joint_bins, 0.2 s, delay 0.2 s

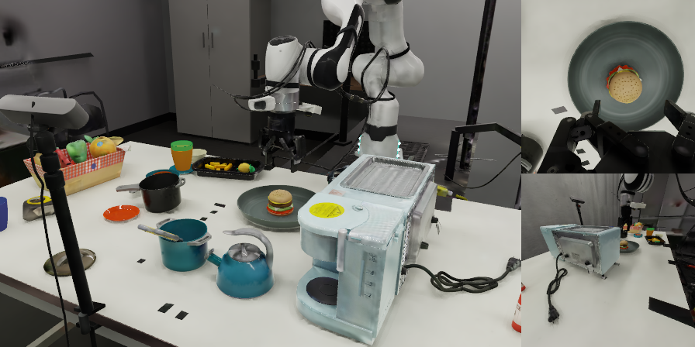R joints -11 18 -4 -116 2 134 0, 576 -154 137, 0 0 -100, 27 96 0, 88. Camera 1616 296 555, -84 -41 -36, -44 90 0

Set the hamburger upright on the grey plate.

done
